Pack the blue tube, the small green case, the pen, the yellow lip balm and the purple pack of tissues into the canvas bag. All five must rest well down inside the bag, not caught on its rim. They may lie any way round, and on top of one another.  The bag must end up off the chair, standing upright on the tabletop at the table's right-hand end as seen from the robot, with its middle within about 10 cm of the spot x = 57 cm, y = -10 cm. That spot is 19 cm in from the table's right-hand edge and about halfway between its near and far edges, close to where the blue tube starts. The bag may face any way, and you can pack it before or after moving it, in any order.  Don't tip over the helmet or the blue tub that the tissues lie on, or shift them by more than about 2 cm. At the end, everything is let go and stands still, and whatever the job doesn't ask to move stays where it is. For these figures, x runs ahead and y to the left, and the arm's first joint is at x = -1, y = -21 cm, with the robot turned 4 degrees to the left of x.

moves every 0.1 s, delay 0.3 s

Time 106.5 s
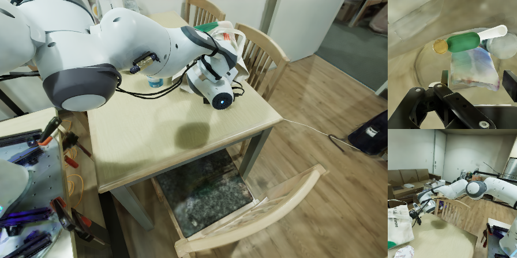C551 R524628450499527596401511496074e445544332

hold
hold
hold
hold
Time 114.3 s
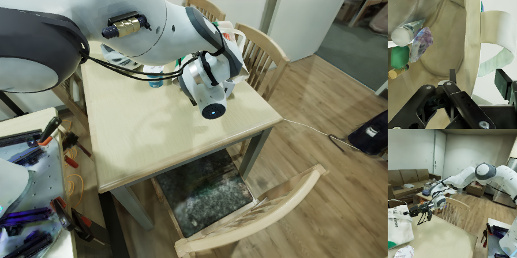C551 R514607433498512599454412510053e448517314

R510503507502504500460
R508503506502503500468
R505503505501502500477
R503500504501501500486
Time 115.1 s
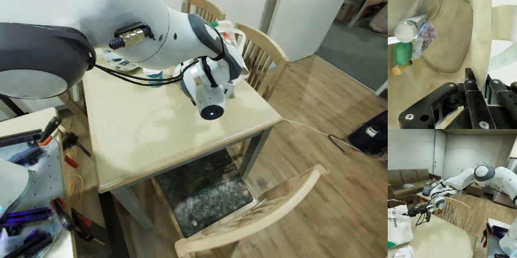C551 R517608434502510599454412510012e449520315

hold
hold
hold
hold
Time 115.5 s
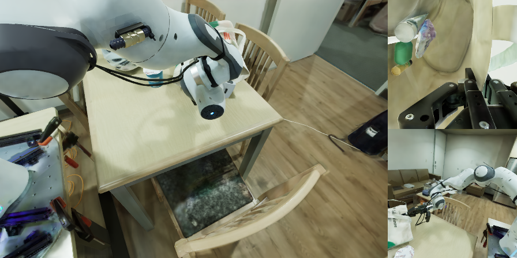C551 R517608435502510599454412510012e449521315

hold
hold
hold
hold
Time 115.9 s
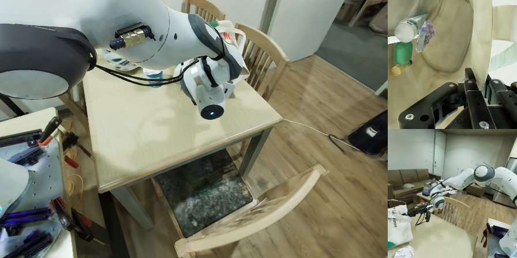C551 R517608435502510599454412510012e448520315

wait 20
R500476497492500501490
R501453494484501501490
R501437492479502502490
R498428491475501502490
R493433491474500502490
R491443490474501502490
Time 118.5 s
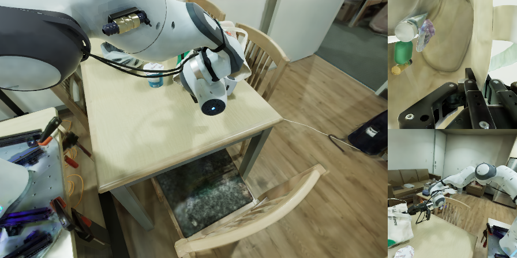C551 R519603434504516599455412516012e446515315

R492454489475501503490
R493460489477502503490
R495466490478502503490
R497470491480503502490
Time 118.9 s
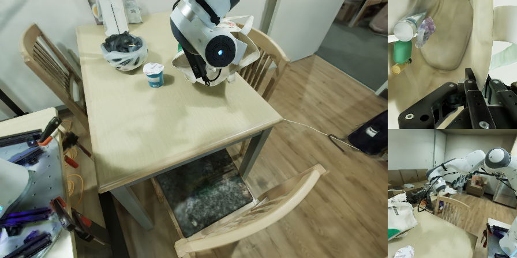C551 R520583432504538592457417536012e436494318

R498472492481503501490
R498472493481503501490
R498474493482503501490
R496475494482502501490
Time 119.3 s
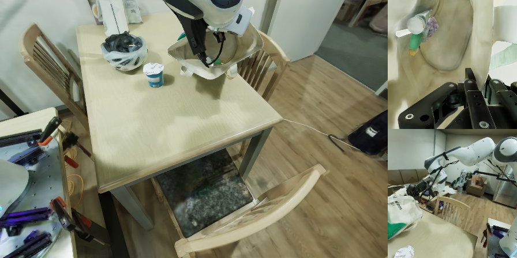C551 R518572428503556583461425553012e426483321

R495477495483502502490
R495479496483502502490
R495481496483502501490
R496481497483502501490
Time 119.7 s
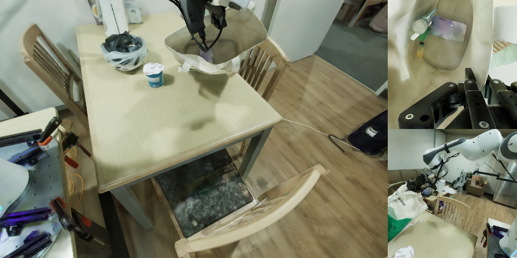C551 R518565424504571571463435567012e419478323

R495484496482502501490
R495485496481502501490
R494489495480502501490
R494491496479502500490
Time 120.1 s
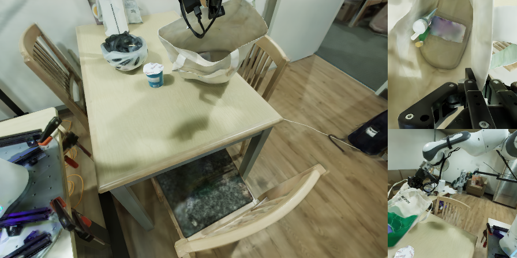C551 R515560420503582557467447578012e415475324

R491495494479502500490
R489498492478502500490
R484503488477502500490
R481505485475502500490
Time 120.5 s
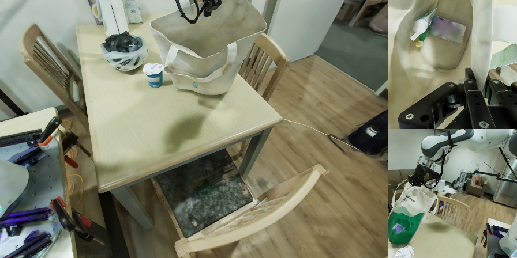C551 R511558416501592540470462587012e412473326

R477505482475502499490
R474503481475502499490
R473500481477502499490
R475497482479501498490
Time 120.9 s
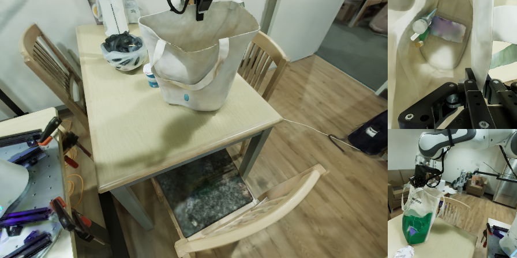C551 R504559410498598518472482594012e409473328

R482496487484501497490
R488496490489500497490
R490498492492500497490
R495499496501499496490
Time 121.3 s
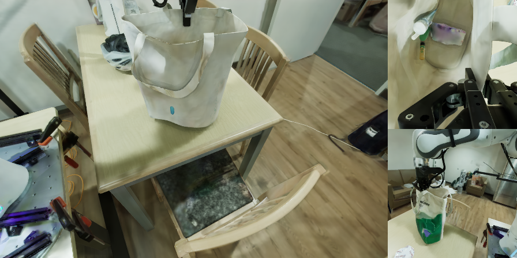C551 R495561403494600496474502597012e406472330

R498500500509498495490
R501501503514498494490
R500502504516497495490
R500505503510497495490
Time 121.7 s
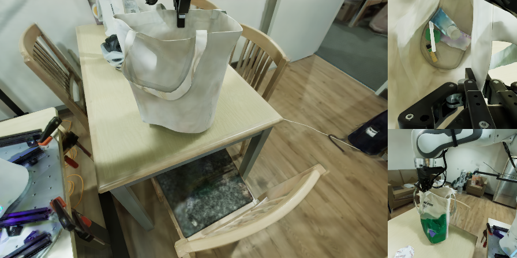C551 R491560400494600492475506597012e404471329

R499507504505497496490
R500508508502496496490
R501508511501496497490
R502511512500496497490
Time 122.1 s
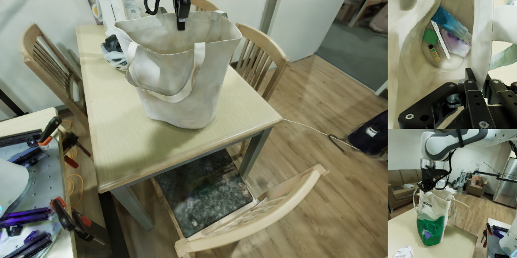C551 R491562398496600504476495597012e401467325

R503514512499497497490
R503514512499497497490
R504514512499497497490
R505513511500497497490
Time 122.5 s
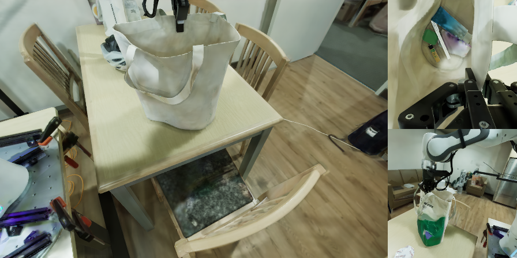C551 R491562398497600504476495597012e400467324

R506512511500497497490
R506512511500497497490
R506511511500497497490
R506510510499497497490
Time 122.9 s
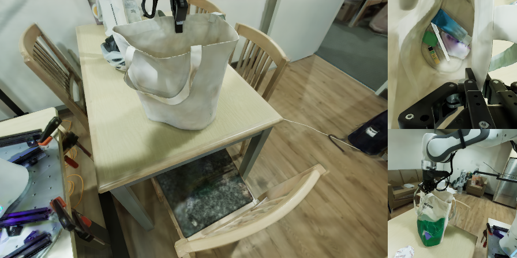C551 R490563398497600504476495597012e400467324

R506508508499498498490
R506507506
R506506505
R506506505
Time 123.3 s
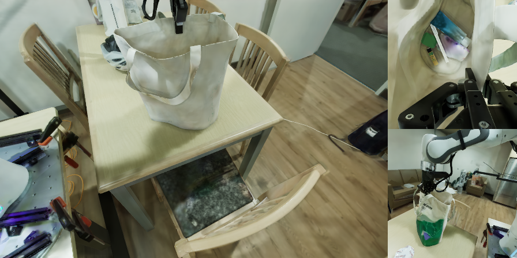C551 R490564399498600504474495597012e400467324

R506506505499499499536
R506506505499499499536
R506506505499499499535
R505503505499499499527
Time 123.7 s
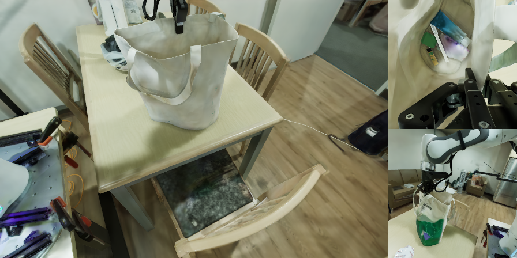C551 R490564399498600504474495597012e400467325

R504498504500499499518
R503495503500499499510
R502494502
R500496500
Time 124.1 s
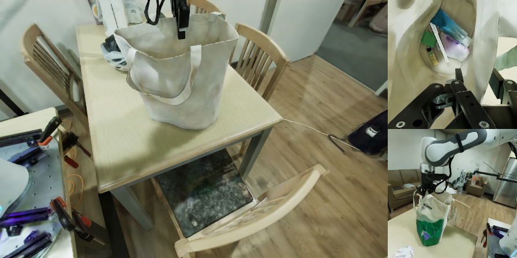C551 R491567400498600503474496596042e401468326

R498498499
R498500498
R497500498
R497500498
